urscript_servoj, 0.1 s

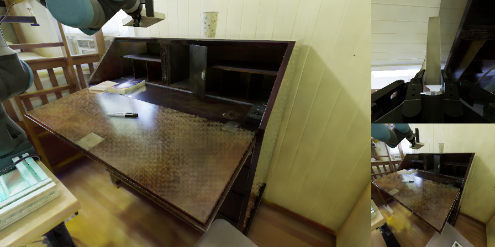R joints -225 -88 128 -165 -12 36, 566 -36 354, 78 61 -17, -13 -11 -99, 25. Camera -10 -704 296, 70 53 -47, 60 -80 -1
servoj([-3.9282, -1.5395, 2.2300, -2.8779, -0.2063, 0.6213])
rq_move(180)

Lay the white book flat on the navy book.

servoj([-3.9337, -1.6312, 2.3188, -2.7615, -0.1948, 0.5141])
rq_move(255)
